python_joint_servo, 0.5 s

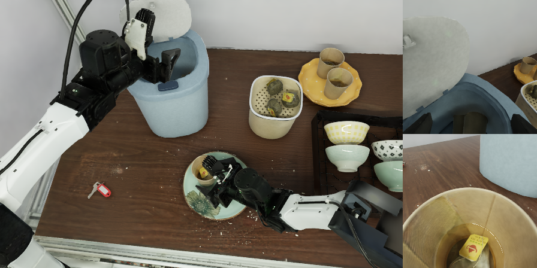R joints 57 124 58 41 0 1, 293 54 38, 49 76 -43, 84 -55 0, 85. L joints -24 102 92 -7 7 2, 505 156 322, 82 -49 -30, -51 -86 0, 80. Camera -2 7 862, 46 8 -89, 4 -100 -7
right.servo_j([0.993, 2.159, 1.006, 0.716, 0.000, 0.021])
right.gripper.move(0.085)
left.servo_j([-0.421, 1.785, 1.611, -0.129, 0.118, 0.036])
left.gripper.move(0.080)

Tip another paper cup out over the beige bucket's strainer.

right.servo_j([0.991, 2.161, 1.036, 0.718, -0.004, 0.025])
left.gripper.move(0.081)
